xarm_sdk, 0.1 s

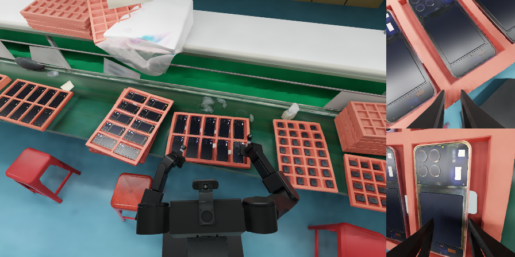R 464 -282 40, 26 25 -93, -12 -95 -29, 45. L 443 114 41, 45 -38 -81, -65 -76 -1, 20. Camera -149 40 1312, 54 0 -84, -3 -100 -2
right.set_servo_cartesian([464.4, -281.9, 39.8, -163.0, -12.6, -11.3])
right.set_gripper_position(382)
left.set_servo_cartesian([443.1, 114.5, 40.6, -179.3, -36.1, -40.9])
left.set_gripper_position(167)

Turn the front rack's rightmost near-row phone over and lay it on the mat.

right.set_servo_cartesian([459.4, -282.8, 31.3, -163.4, -11.4, -11.2])
right.set_gripper_position(392)
left.set_servo_cartesian([440.1, 114.3, 33.9, -179.9, -35.4, -40.0])
left.set_gripper_position(169)
